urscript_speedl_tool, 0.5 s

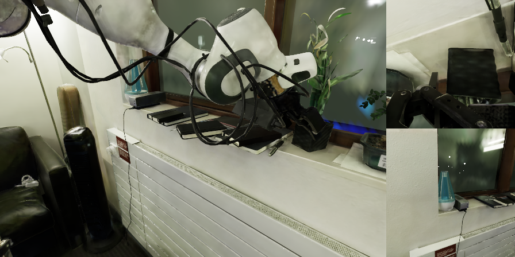R 283 202 509, 60 77 22, -35 1 94, 88. Camera 250, -1 34 94, 100 2 0

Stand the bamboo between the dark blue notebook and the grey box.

speedl(in_tool([0.000, 0.000, 0.027, 0.00, 0.00, 0.00]), a=5)
rq_move(0)
